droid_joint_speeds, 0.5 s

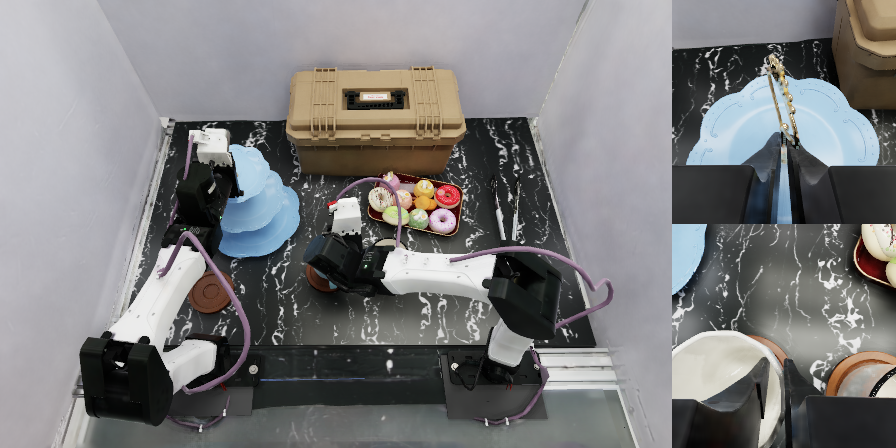R joints 69 98 64 -18 49 42, 254 24 116, 85 10 -52, 12 -99 2, 11. L joints -7 64 45 7 -5 2, 379 263 251, 98 -5 -18, -6 -100 -4, 5. Camera -184 20 947, 51 2 -86, -1 -100 -3

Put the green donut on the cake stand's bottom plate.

[0.00, 0.00, 0.00, -0.01, 0.00, 0.01, 0.63, 0.00, 0.00, 0.00, 0.02, -0.01, 0.00, 0.45]
